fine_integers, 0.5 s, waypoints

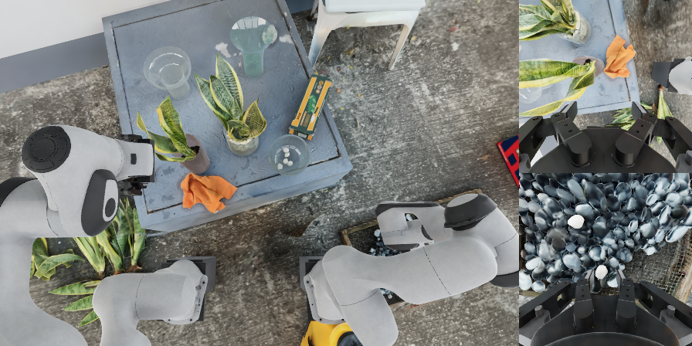R 168 -611 90, -1 2 -100, -44 90 2, 38. L 325 278 721, 20 2 -98, -98 -1 -20, 85. Camera 127 -37 1394, 26 2 -97, -1 -100 -2
16817,-61079,9033,7045,-30573,-328,3759,32533,27771,72058,-21186,20908,-1922,8493

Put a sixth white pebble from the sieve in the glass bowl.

17055,-61630,7852,6969,-30604,-43,3771,32533,27769,72059,-21185,20908,-1922,8496
